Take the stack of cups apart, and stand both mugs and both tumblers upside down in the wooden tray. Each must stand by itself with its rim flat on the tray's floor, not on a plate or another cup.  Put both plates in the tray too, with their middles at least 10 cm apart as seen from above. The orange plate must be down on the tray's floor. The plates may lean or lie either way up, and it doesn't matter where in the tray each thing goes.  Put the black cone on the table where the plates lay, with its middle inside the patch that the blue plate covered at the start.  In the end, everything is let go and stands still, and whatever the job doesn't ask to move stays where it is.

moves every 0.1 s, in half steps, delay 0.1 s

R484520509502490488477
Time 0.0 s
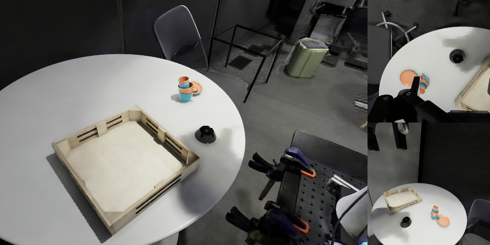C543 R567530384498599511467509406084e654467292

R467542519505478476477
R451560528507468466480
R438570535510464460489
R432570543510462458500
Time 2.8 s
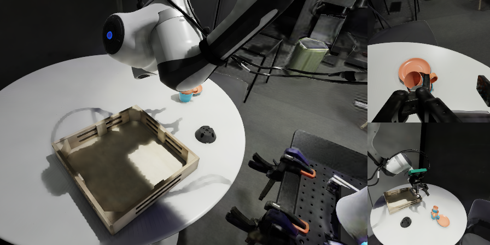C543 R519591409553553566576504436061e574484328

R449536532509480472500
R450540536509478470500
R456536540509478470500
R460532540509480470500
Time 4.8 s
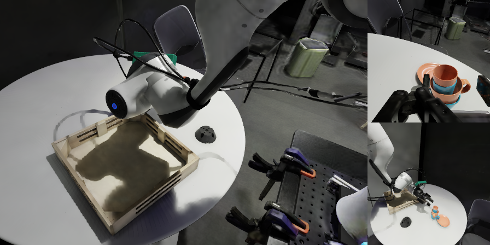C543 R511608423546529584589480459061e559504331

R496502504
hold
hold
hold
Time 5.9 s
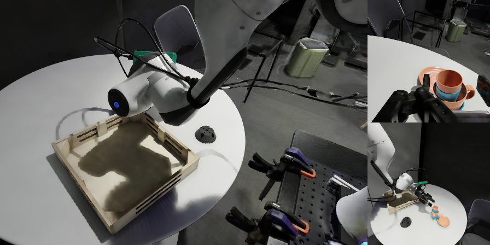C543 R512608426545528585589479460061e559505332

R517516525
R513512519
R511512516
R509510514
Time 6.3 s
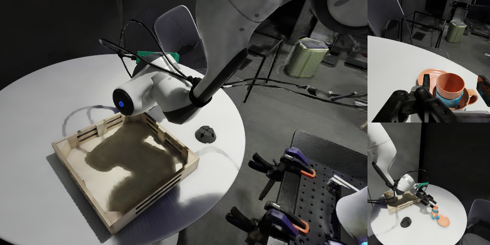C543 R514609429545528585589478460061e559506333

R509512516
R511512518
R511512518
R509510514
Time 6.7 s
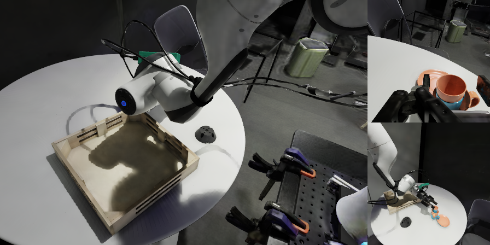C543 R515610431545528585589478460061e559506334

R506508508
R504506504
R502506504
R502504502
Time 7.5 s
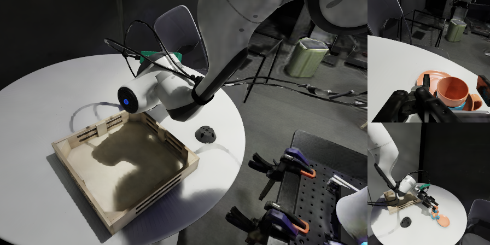C543 R516611433545528585589478460061e559507335

hold
hold
hold
hold
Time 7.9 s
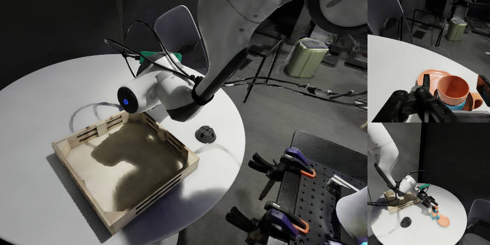C543 R516612433545529585589479460061e559507335

hold
R502498500500500500460
R502498500500500500460
R502498500500500500460
R502500500500500500460
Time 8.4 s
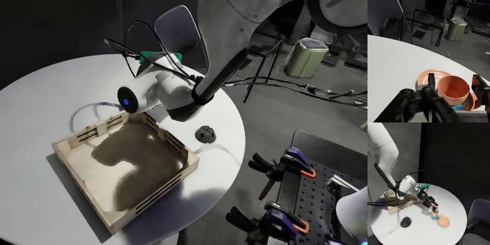C543 R516611433545529585589479460045e559507335

R500500498500500500460
R500500498500500500460
R500500498500500500460
R500500498500500500460
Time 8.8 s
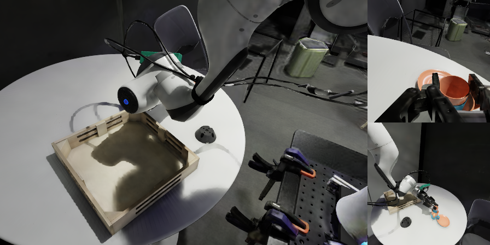C543 R516611433545529585589479460040e560506335

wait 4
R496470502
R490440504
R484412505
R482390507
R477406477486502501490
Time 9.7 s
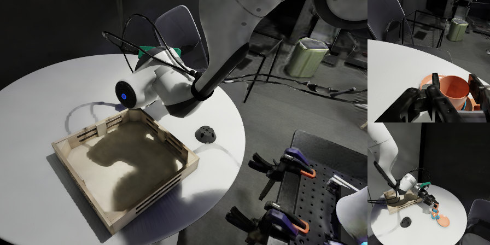C543 R513606434544529585590481460040e561504335

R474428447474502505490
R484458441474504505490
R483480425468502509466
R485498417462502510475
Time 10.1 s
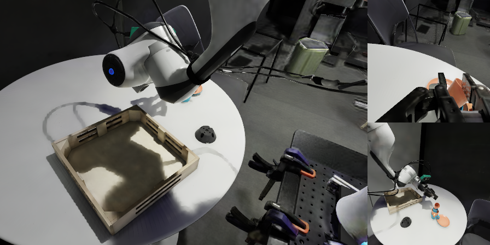C543 R507596429543536583590481462021e564497333

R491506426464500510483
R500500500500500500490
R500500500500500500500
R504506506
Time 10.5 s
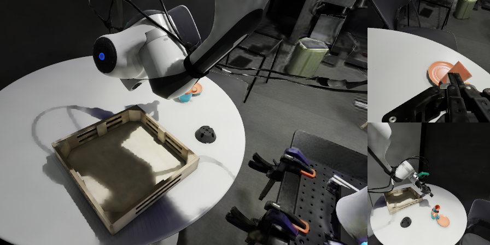C543 R504595422541546579591482463000e567494332

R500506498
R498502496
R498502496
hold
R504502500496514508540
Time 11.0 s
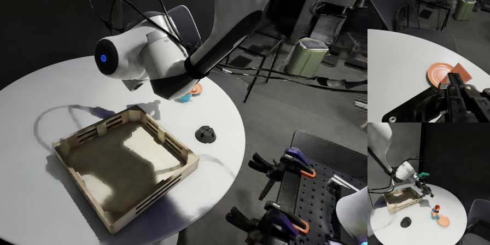C543 R505596423541545579591481463000e566494332

R510504504493528518540
R516502511491538524540
R519500517491544528540
R521502519491548528540
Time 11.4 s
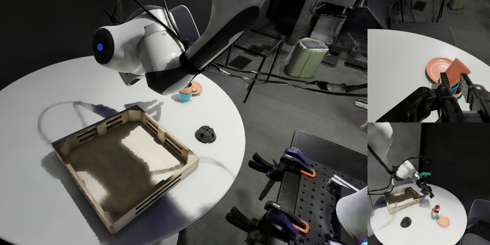C543 R505596423545552573588488454023e567494333

R521504517491550528538
R519506515489550526530
R517506513489550526522
R518508511489550526513
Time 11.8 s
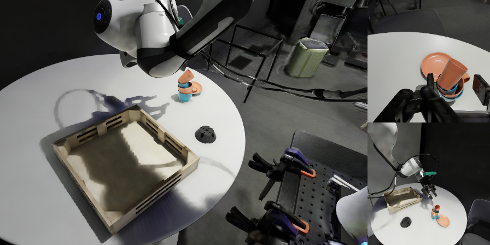C543 R508596426551562559576498436057e567496337

R518508509489550528505
R516510507487550527500
R516510507487550527500
R516514507487548527500
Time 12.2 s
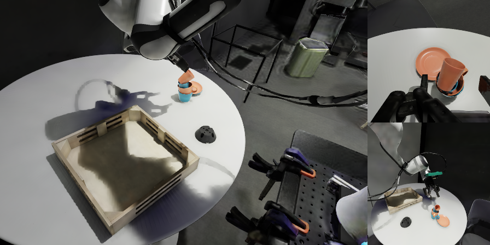C543 R511596428553572544559505420066e569497341

R516516505487546525500
R512514500489536518500
R508516498491528514500
R504518494492524512500
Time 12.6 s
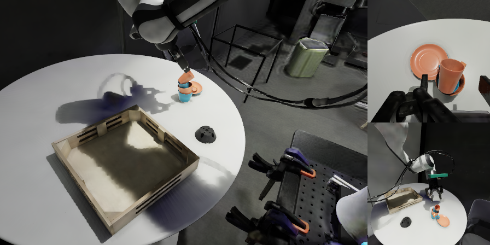C543 R514598430551581530541508409066e571498345

R502520492492522512500
R504520494492522512500
R504520496492522512500
R500514498494516510500
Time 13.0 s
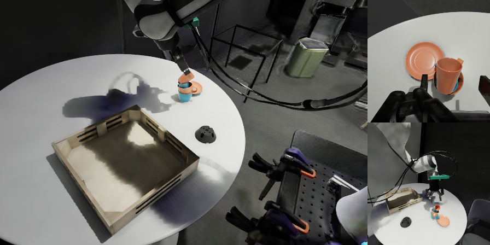C543 R515600430549584523532508405066e571499347

R498510500496510508500
R494506498496506506500
R492506498496504504500
R492504498
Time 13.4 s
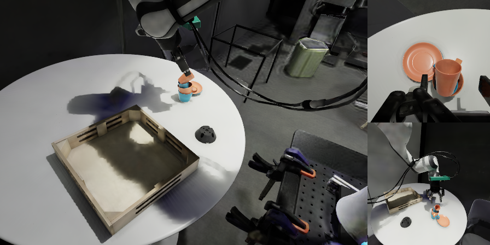C543 R516601430549585520527507404066e572499348

R492504498
R496504500
hold
hold
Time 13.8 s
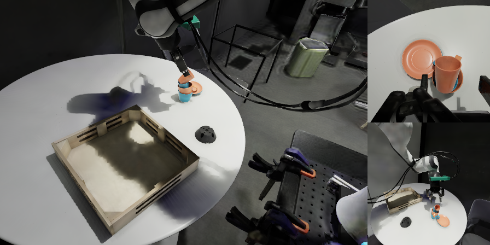C543 R515602430547586519526507404066e572499349

hold
hold
R500498498
R502496498
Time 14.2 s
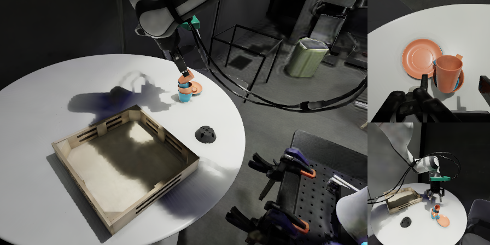C543 R514602430547586518526506404066e572500349

R502498498
R504498498
R502498498
hold
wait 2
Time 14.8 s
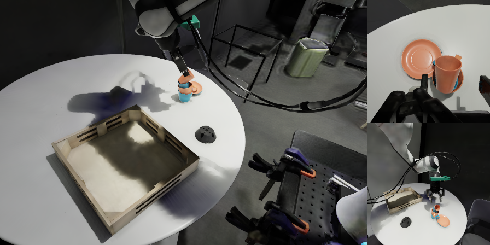C543 R515602430548586518525506403066e572500349

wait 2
R508512502
R516524507502500498500
R522532509
R524534511
R523530513506498500500
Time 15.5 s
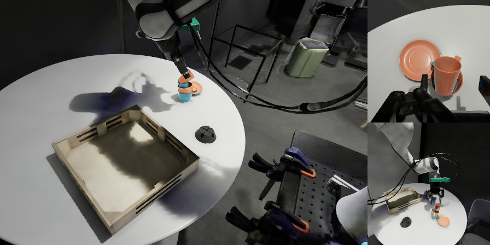C543 R516604429549586517525505403066e572501349

R517522513506498502500
R515518515508498502500
R513516515508498502500
R515518515508498502500
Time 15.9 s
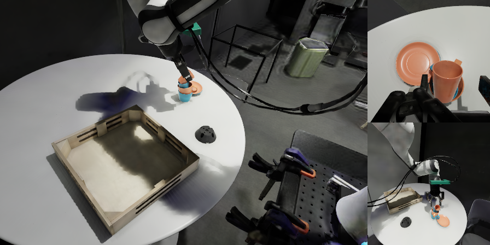C543 R518607430550585517525504403066e571502350

R515520517508498502500
R515522517508498502500
R513516517508498502500
R509512514508498502500
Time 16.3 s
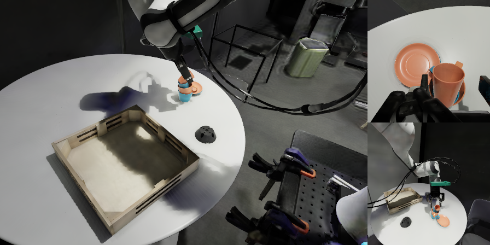C543 R519609430550585516525504403066e571502350

R507506512510498502500
R505504512510498502500
R505504512510498502500
R505504512510498502500
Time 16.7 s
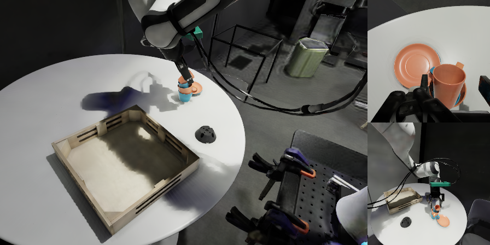C543 R519610431550585517525504403066e571502351

R506502508508498502500
R506498504
R506494500
R504490498
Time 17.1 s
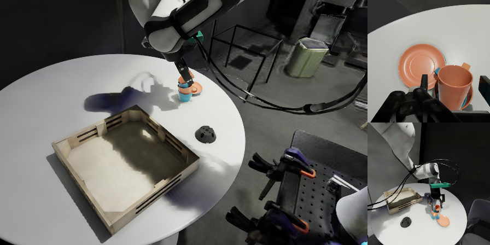C543 R520612432549585520526508404066e572502351

R502490496
R500494496
hold
hold
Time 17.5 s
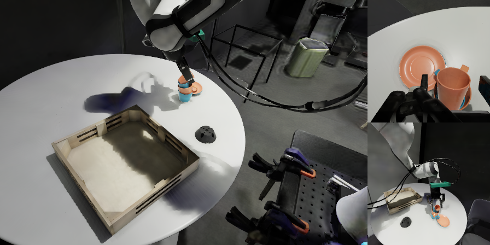C543 R520610432549585521526508404066e572501350

R498504500
R498504500
hold
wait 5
R498502502500500500460
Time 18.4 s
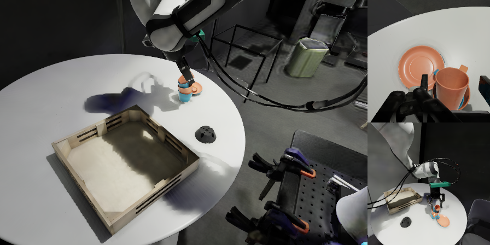C543 R521610432549585521526508404066e572500350

R498502502500500500460
R498502502500500500460
R498502502500500500460
R498502502500500500460
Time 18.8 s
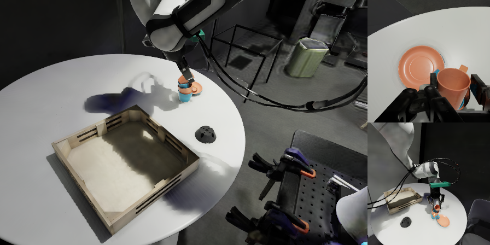C543 R521610432549585521526508404043e572500350

R498502502500500500460
R498502502500500500460
R498502502500500500460
hold
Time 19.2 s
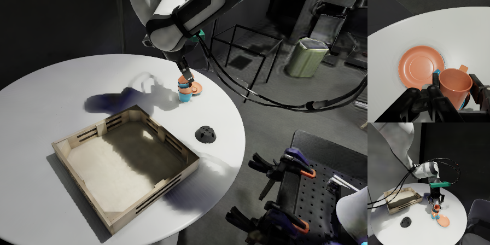C543 R520610432549585521526508404040e572500350

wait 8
R506472500
R510442500
R503424482496494502490
R498410460490486504490
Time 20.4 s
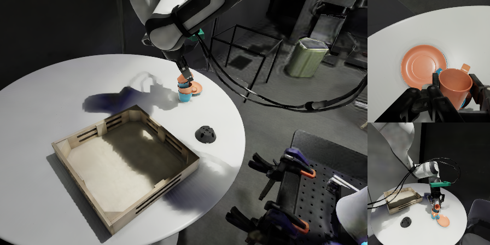C543 R519609433548585521526509404040e572500350

R487424429484478505490
R480446403480474507490
R481466391478474509490
R477482389478472511490
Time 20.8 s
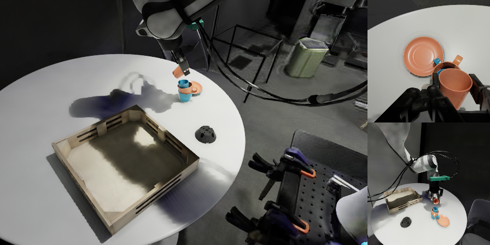C543 R514601427543587522535506407040e575495347

R475488391477470513490
R476490397479470513490
R476490397479468513490
R476492397477468515490
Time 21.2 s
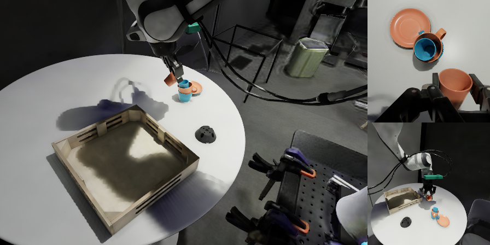C543 R507602414536591520548500412040e576490343

R478492401479468515490
R478496401479468515490
R478500401479468515490
R480502405479470513490
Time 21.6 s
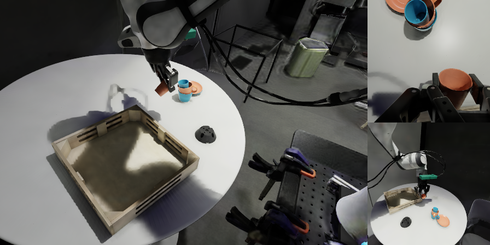C543 R500604402527595517561497421040e578487341

R480508407479470513490
R478510407477468515490
R480512413479470515490
R480514413479468515490
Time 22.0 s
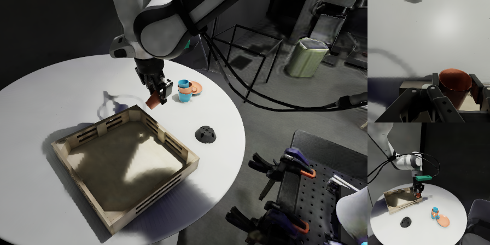C543 R494608389519597512572494431040e578486339

R480518413479468513490
R479518417479468513490
R476524415479468513490
R471530417477468515490
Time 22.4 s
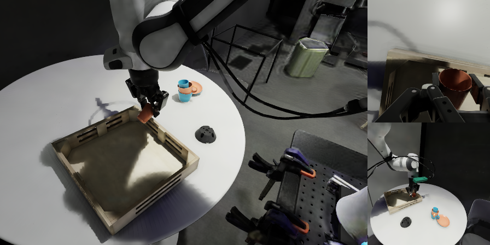C543 R488612378512599506582494443040e578486339

R473530421479470515490
R473542427477466517490
R475550431475462517490
R486538449479470513490
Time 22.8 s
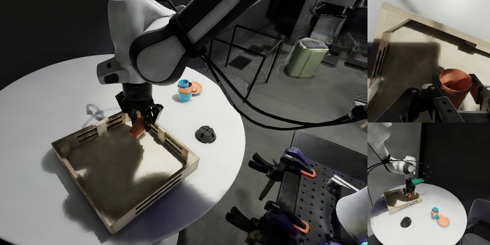C543 R483618367505600499590495458040e576489341

R495546468479470515490
R499552480479468517490
R503540486481472513490
R504534488486482509490
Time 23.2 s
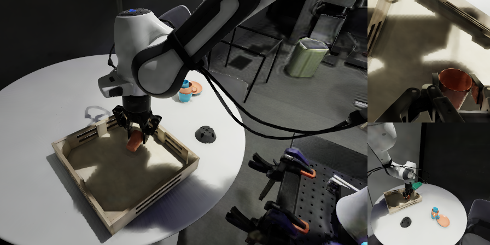C543 R481627364500600490596497472040e575493346

R501524486492490508490
R495508486494494506490
R495498484496494504490
R497496484496496504490
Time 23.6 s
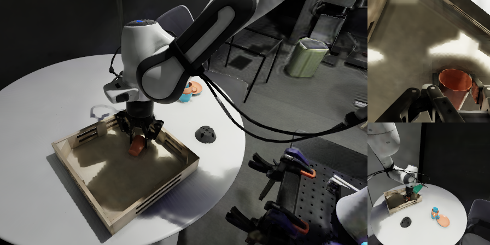C543 R482632364499599487597498476040e575497349

R499496486496496504490
R499496486496496504518
R499496486496496504518
R500496488496496502518
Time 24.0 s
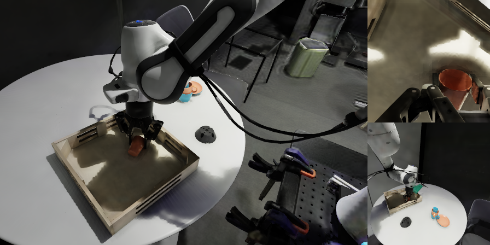C543 R482632363498599487597499477042e575497349

R502496492498498502512
R504494498
R506494500
R506494500
